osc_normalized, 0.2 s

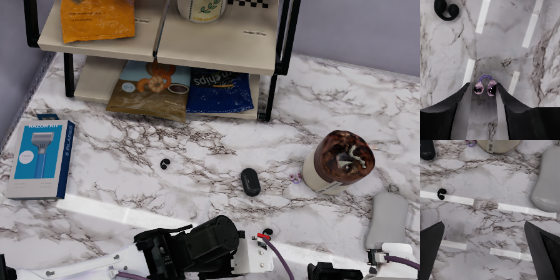R 241 -228 143, 80 16 -57, 20 -98 0, 104. L 219 -31 19, 20 -62 -76, -95 -30 -1, 28. Camera 156 -5 777, 38 10 -92, 25 -97 0

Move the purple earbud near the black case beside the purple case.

[0.000, 0.000, 0.000, 0.000, 0.000, 0.000, -1.00, 0.000, -0.002, 0.000, -0.004, 0.004, 0.006, 0.56]
